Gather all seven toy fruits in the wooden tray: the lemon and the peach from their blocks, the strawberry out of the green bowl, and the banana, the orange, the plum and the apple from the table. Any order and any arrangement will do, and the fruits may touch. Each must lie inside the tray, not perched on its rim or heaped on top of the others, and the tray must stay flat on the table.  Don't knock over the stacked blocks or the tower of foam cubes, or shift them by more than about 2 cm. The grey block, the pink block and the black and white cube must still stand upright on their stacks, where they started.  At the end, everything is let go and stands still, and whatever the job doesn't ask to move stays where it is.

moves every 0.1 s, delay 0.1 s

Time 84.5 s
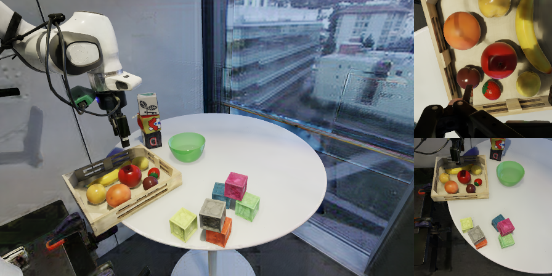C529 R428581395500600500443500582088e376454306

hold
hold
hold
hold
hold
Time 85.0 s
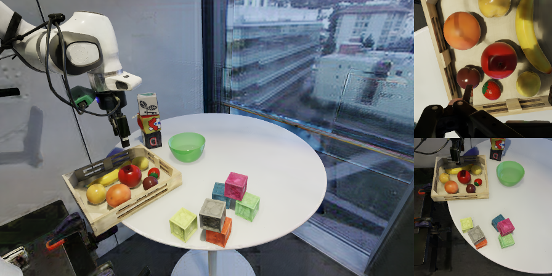C529 R428581395500600500443500582088e376454306

hold
hold
hold
hold
hold
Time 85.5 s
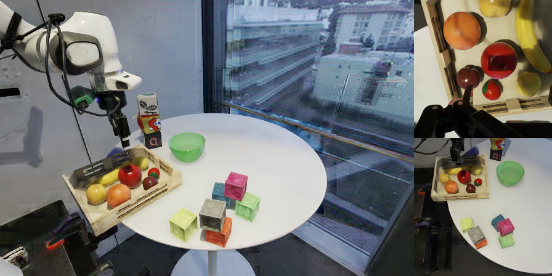C529 R428581395500600500443500582088e376454306

done
